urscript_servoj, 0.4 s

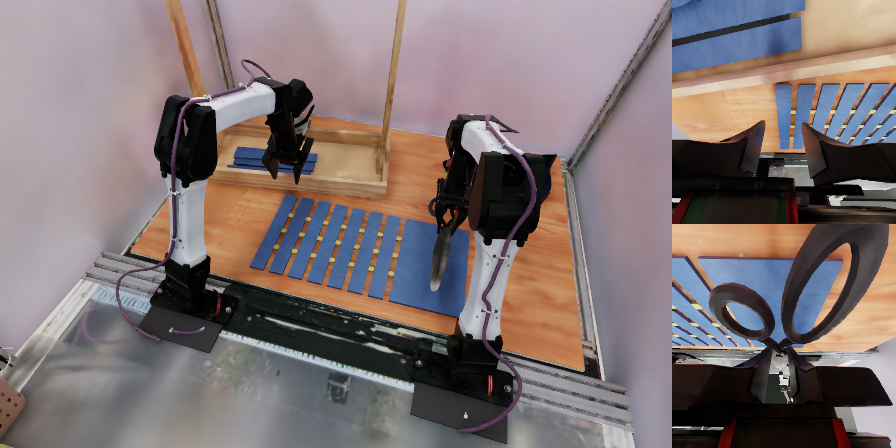R joints 13 118 100 -81 -2 11, 311 -222 89, -17 1 -98, 2 -100 -1, 26. L joints -15 111 96 -64 -3 -15, 363 205 102, 17 0 -98, 0 -100 0, 60. Camera -325 -133 810, 61 18 -77, 28 -96 0
servoj([0.2231, 2.0606, 1.7419, -1.4122, -0.0355, 0.1953]) # right
rq_move(181) # right
servoj([-0.2686, 1.9421, 1.6688, -1.1205, -0.0518, -0.2535]) # left
rq_move(82) # left

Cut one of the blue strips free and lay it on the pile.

servoj([0.2233, 2.0756, 1.7500, -1.4354, -0.0373, 0.2039]) # right
rq_move(255) # right
rq_move(84) # left
